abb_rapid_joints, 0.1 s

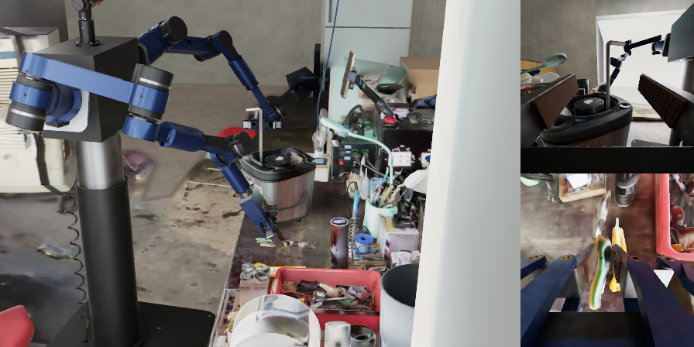R joints -12 73 -73 57 47 78, 526 -63 101, 46 23 -86, 17 -97 -17, 21. L joints 59 32 -56 140 106 146, 367 400 294, 20 -95 26, -98 -21 0, 74. Camera 857 -1698 969, -21 90 -37, 97 23 0
T_ROB_R: MoveAbsJ [-12.3,72.5,-73.2,57.0,46.6,78.4], vmax, fine, tool0;
T_ROB_R: g_MoveTo 21.0;
T_ROB_L: MoveAbsJ [58.7,31.5,-55.7,140.1,106.4,145.9], vmax, fine, tool0;
T_ROB_L: g_MoveTo 74.5;

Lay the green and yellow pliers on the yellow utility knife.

T_ROB_R: MoveAbsJ [-18.3,75.3,-71.5,53.3,40.0,82.8], vmax, fine, tool0;
T_ROB_R: g_MoveTo 0.0;
T_ROB_L: g_MoveTo 75.4;
